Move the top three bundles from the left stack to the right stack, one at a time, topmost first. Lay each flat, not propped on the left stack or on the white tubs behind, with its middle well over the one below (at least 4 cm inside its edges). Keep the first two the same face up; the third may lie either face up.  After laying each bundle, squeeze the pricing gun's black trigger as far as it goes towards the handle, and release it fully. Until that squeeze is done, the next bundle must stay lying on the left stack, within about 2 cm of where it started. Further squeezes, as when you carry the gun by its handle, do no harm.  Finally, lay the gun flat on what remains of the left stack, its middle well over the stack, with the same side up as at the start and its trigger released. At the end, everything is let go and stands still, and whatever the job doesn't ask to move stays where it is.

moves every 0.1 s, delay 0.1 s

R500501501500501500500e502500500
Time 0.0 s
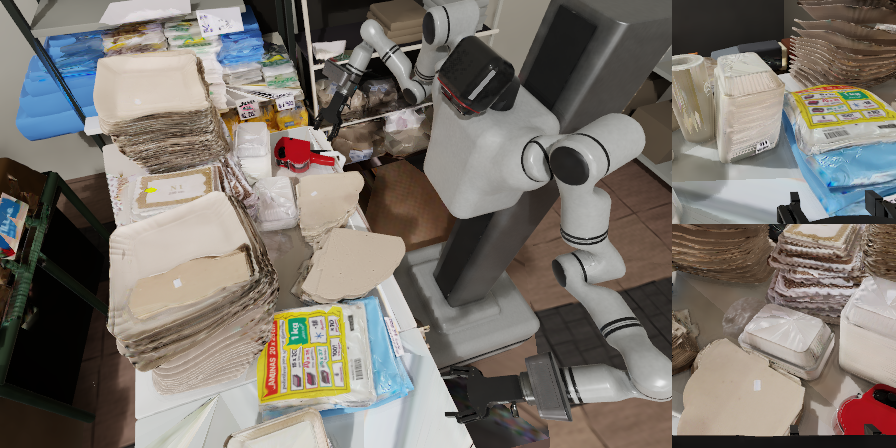C553 R488696492455582464437499578066e561654493 L554699292419559505506501600066e618655340

R498505502499504500500e506501499
R497511504497508500500e512501497
R497516506495512499500e517501496
R498520508495516499500e522501494
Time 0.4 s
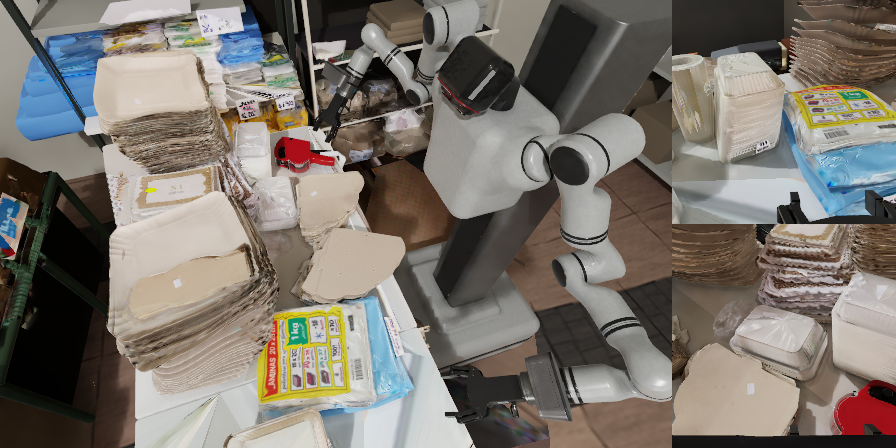C553 R486699493452581466444501583066e564654492 L554699292419559505506501600066e618655340

R499523510494519500500e526501492
R501525511493521500500e528500490
R503526514492522500500e527499490
R505525515492523500500e526498489
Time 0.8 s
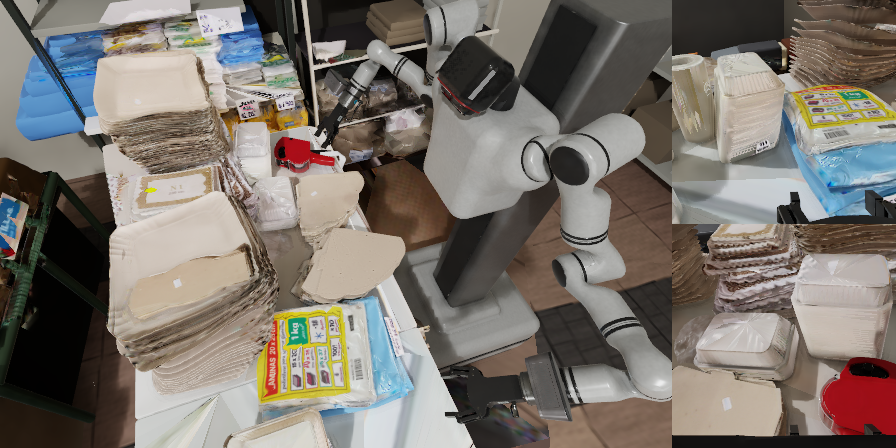C553 R485708497443578473469510595066e574654489 L554699292419559505506501600066e618655340

R508524515493523500500e526497488
R510522514494521500500e524496488
R511520515494520500500e520496489
R511516514495517501500e516497490
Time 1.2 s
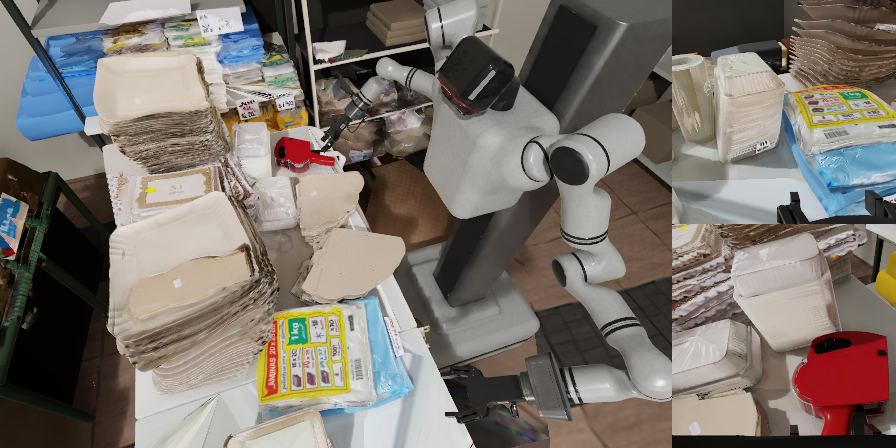C553 R487717502437576483496519598066e583653485 L554699292419559505506501600066e618655340

R509512510496513501500e512497491
R506508506498508500500e507498495
R503503502e503499498
hold
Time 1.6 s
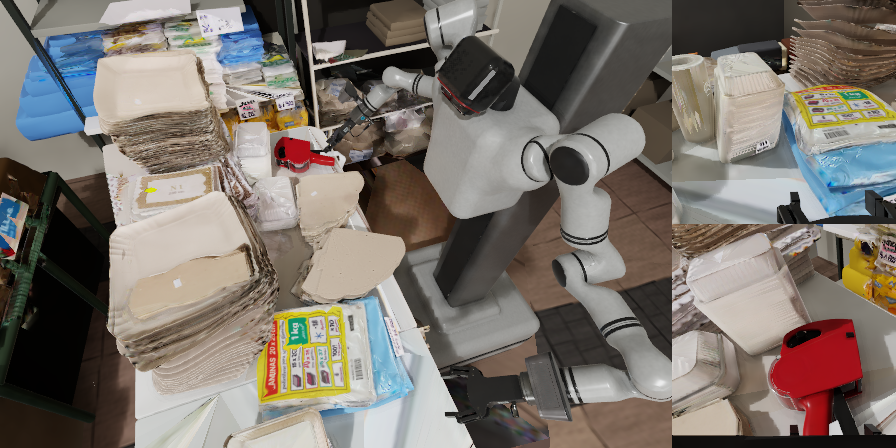C553 R491722507434574491515524596066e588652482 L554699292419559505506501600066e618655340

hold
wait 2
L500500501e501500500
L501501503498502500500e502500501
L501503506496504500500e504499503
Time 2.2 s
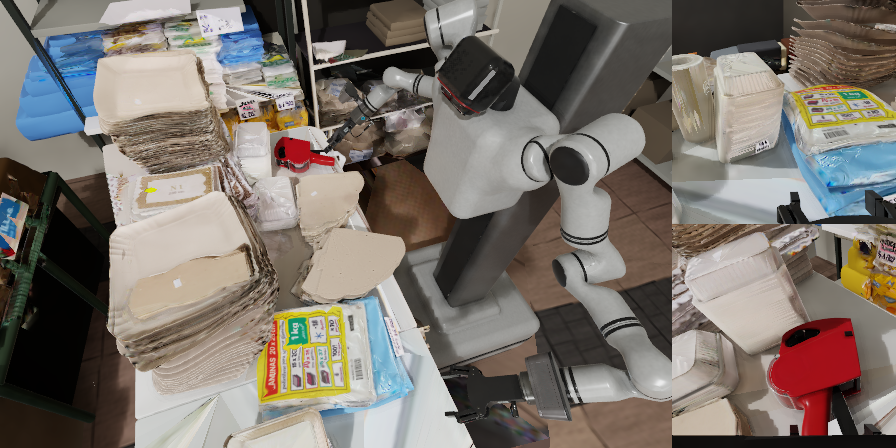C553 R491722507434574492515524596066e588652482 L554699293419559505507501600066e618654340

L501505509495506500500e506499504
L503506512493508501500e508498505
L504507515492510501500e510498507
L504508519492511501500e511497508
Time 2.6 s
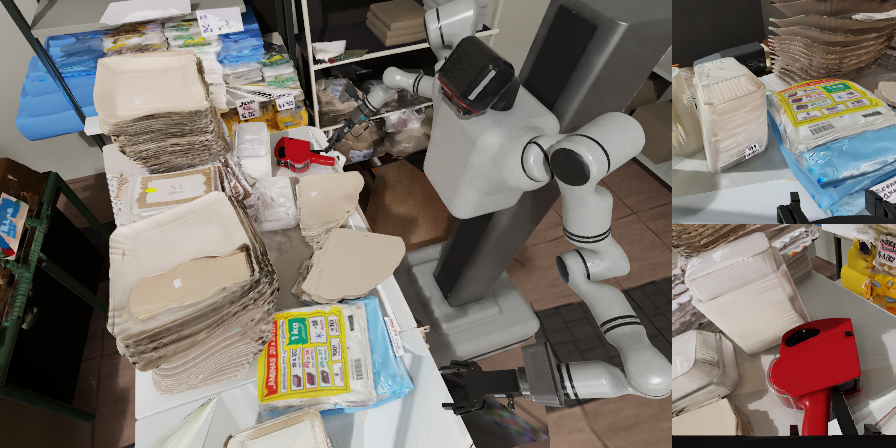C553 R491722507434574492515524596066e588652482 L554701297419559508518511598066e621654342

L504508521491512502500e513497510
L505509524490512503500e514496512
L506509527489512503500e514495514
L506509529489513504500e514495514
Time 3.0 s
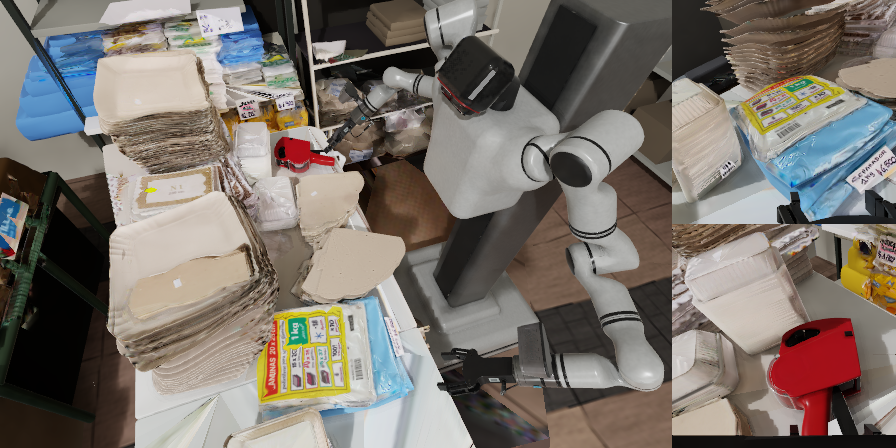C553 R491722507434574492515524596066e588652482 L556705307420558515536527590066e626652346

L506508531490513505500e514494513
L506508533490513505500e515493514
L506507534490512506500e515492515
L505505535490511507500e514492516
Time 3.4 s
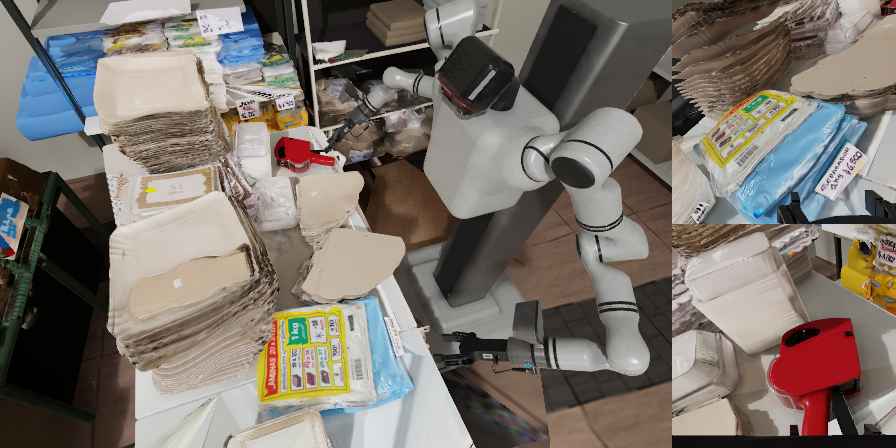C553 R491722507434574492515524596066e588652482 L558708321419554523551544574066e632650352

L505504536491510508500e513491516
L504503536491509508500e512491516
L505502535492508508500e511491516
L504500534492507508500e510491516
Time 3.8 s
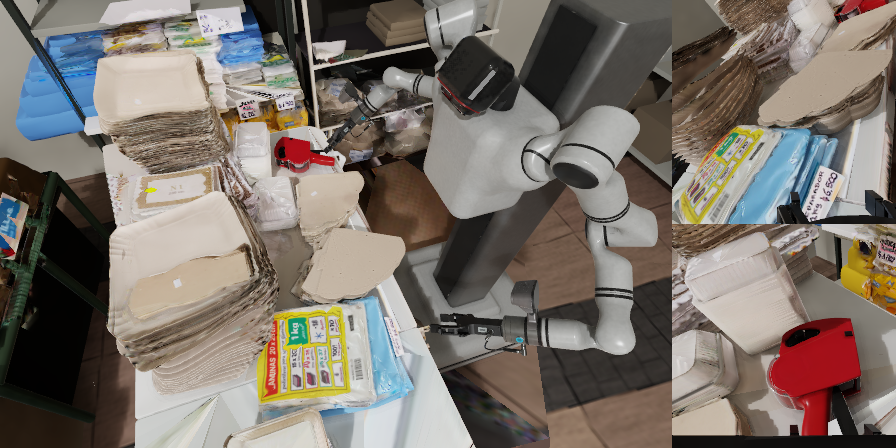C553 R491722507434574492515524596066e588652482 L559709336417548529555561557066e637646358

L503500532492505508500e510490516
L502498531493504508500e509490516
L502498529493503507500e507491515
L501498526494502506500e506491514
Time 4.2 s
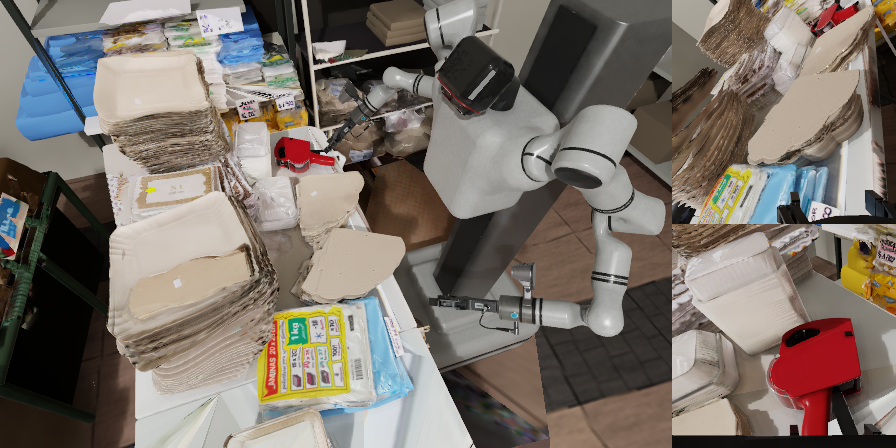C553 R491722507434574492515524596066e588652482 L560709351414541531552574543066e641642364

L500496523494502506500e505491513
L500496521494501506500e505492511
L500497518496500505500e504493511
L500498514497500503500e503494509
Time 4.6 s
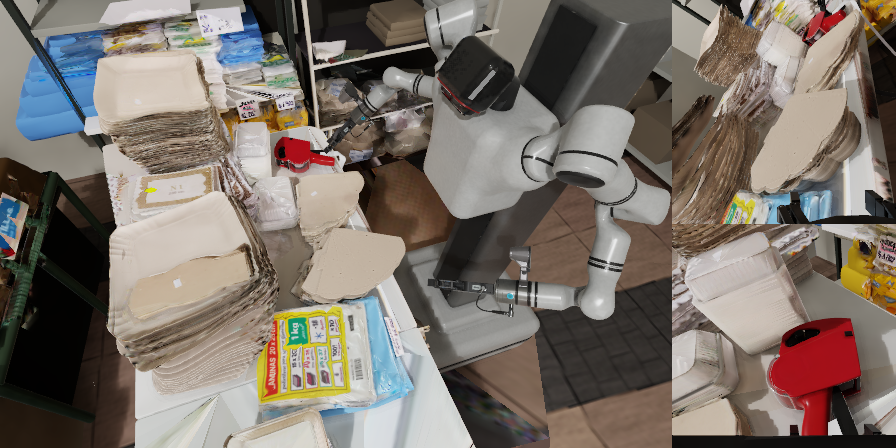C553 R491722507434574492515524596066e588652482 L560707361412536530546582534066e643639369

L500497511497500503500e502495508
L500497508498499502500e502496506
L500499505e501497504
Le500499501
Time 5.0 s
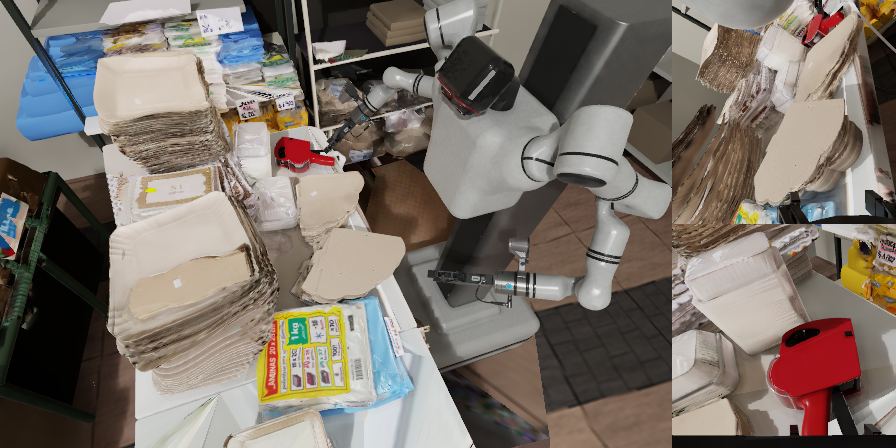C553 R491722507434574492515524596066e588652482 L560707365411534529543585531066e644637372

hold
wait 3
L498500501499501501500e499501500
L496500506498501503500e498503499
L493499512498502505500e497504497
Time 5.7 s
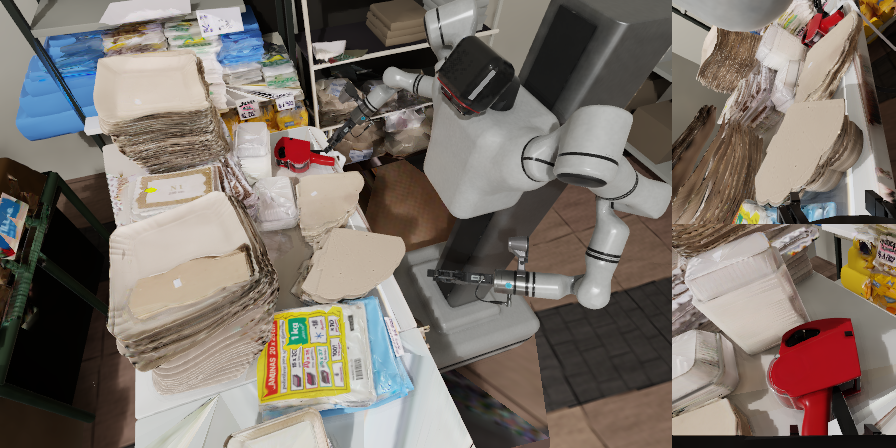C553 R491722507434574492515524596066e588652482 L560707366410534529542586530066e644637372

L491499516498503507500e496507495
L489500518496504509500e494509494
L488500523496504510500e493510493
L488500525495504510500e492510493
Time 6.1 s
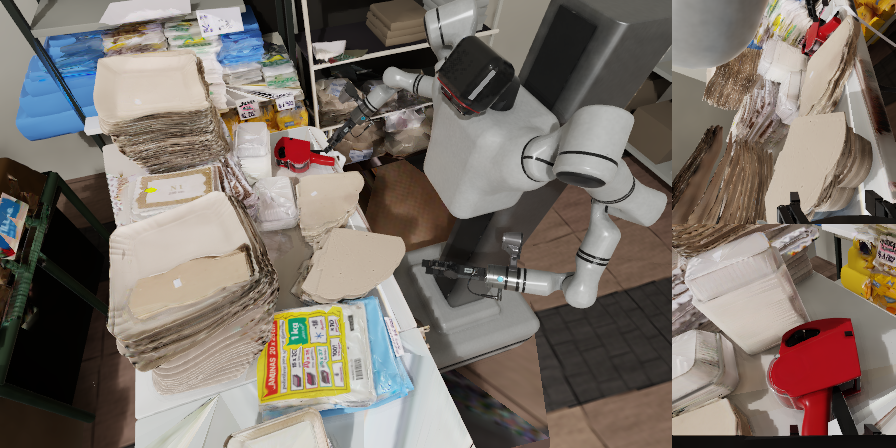C553 R491722507434574492515524596066e588652482 L556707373409525532533592522066e642640370

L490501526495504510500e491510494
L492502527494504509500e491510494
L494502527493504508500e491509494
L496504524493504507500e491509494
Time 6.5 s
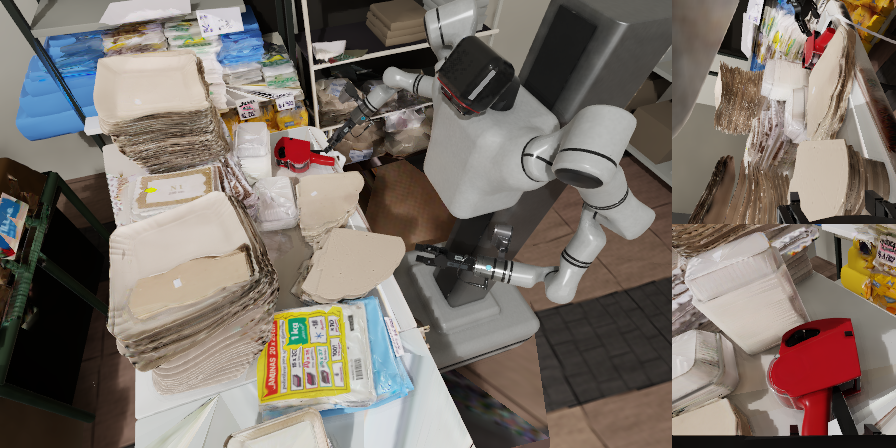C553 R491722507434574492515524596066e588652482 L553708384408516535521597511066e639644368

L498506522493504506500e491509494
L499505520493504505500e492507495
L501504516494503504500e494506496
L501504511496502503500e495504497
